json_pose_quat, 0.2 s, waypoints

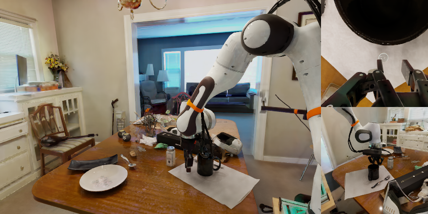R 478 -231 41, -1 -1 -100, -49 87 0, 34. Camera 210 561 519, 46 -87 -19, -88 -47 -1
{"arm": {"position": [0.478, -0.231, 0.041], "rotation": [0.006, 0.256, -0.967, 0.003], "gripper": 0.034}}

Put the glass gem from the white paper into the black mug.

{"arm": {"position": [0.480, -0.238, 0.034], "rotation": [-0.003, 0.261, -0.965, -0.001]}}
